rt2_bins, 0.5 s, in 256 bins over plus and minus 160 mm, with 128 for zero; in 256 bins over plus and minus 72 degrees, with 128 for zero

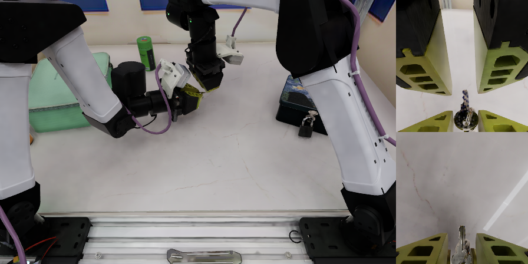R 359 -30 94, 2 -6 -100, -87 -49 1, 19. L 345 -5 79, 47 -86 -19, -88 -47 -6, 16. Camera -150 -21 477, 67 2 -74, 1 -100 -3

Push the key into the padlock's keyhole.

0 128 128 128 128 128 128 200 128 128 128 128 128 128 255
